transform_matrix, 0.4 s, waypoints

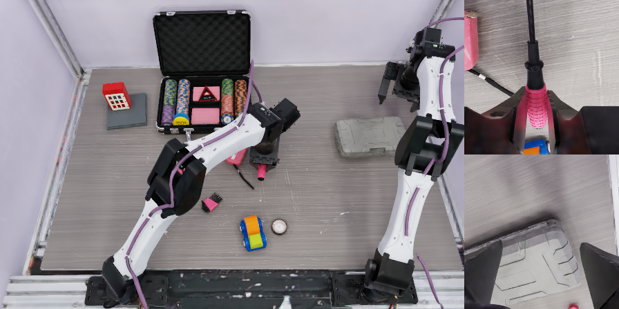R 512 -450 92, 32 -11 -94, -33 -94 0, 83. L 333 -45 48, 25 -3 -97, -16 -99 -1, 22. Camera -156 19 971, 49 2 -87, 0 -100 -2
right matrix: 0.888 -0.329 0.321 0.512 -0.311 -0.944 -0.109 -0.450 0.339 -0.003 -0.941 0.092; gripper: 0.083
left matrix: 0.955 -0.159 0.250 0.333 -0.155 -0.987 -0.035 -0.045 0.252 -0.005 -0.968 0.048; gripper: 0.022

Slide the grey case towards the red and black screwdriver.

right matrix: 0.887 -0.332 0.321 0.512 -0.312 -0.943 -0.112 -0.450 0.340 -0.001 -0.940 0.072; gripper: 0.084
left matrix: 0.953 -0.182 0.240 0.332 -0.178 -0.983 -0.041 -0.045 0.244 -0.004 -0.970 0.026; gripper: 0.010
